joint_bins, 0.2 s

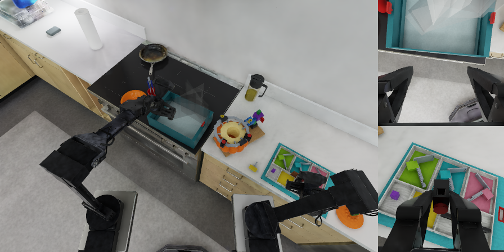R joints -77 23 63 -56 -56 -8, 207 -544 154, 77 -34 -54, -28 -94 19, 22. L joints -25 6 14 1 40 -1, 431 109 303, 43 -19 -88, -39 -92 1, 78. Camera -99 -23 1082, 51 2 -86, 5 -100 1

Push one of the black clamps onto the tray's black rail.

112 147 117 122 114 132 0 128 128 128 128 128 128 255
